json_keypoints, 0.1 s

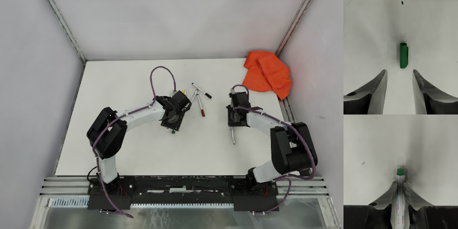R 304 -254 21, 48 0 -88, 1 -100 0, 10. L 270 39 48, 30 -12 -95, -36 -93 0, 32. Camera -165 10 949, 49 3 -87, 1 -100 -3
{"right": {"points": [245.8, -254.3, 126.3, 303.7, -239.0, 21.2, 303.9, -268.5, 21.2]}, "left": {"points": [233.8, 52.8, 161.2, 260.6, 14.5, 47.6, 279.4, 63.1, 47.6]}}

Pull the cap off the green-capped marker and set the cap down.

{"right": {"points": [245.8, -254.3, 126.2, 303.7, -243.7, 21.2, 303.8, -263.7, 21.2]}, "left": {"points": [235.5, 49.3, 153.1, 262.9, 10.7, 39.8, 281.6, 59.2, 39.8]}}
